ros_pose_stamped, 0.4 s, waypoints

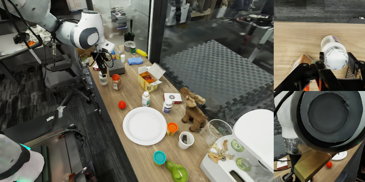R 458 328 103, -2 3 -100, -2 100 3, 39. Camera 342 -364 644, 31 62 -72, 89 -45 0
pose: {position: {x: 0.4580, y: 0.3279, z: 0.1031}, orientation: {x: 0.012, y: -1.000, z: -0.013, w: 0.010}}
gripper: {position: 0.0394}

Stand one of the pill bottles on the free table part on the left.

pose: {position: {x: 0.4629, y: 0.3269, z: 0.0852}, orientation: {x: -0.002, y: -1.000, z: 0.001, w: -0.001}}
gripper: {position: 0.0003}
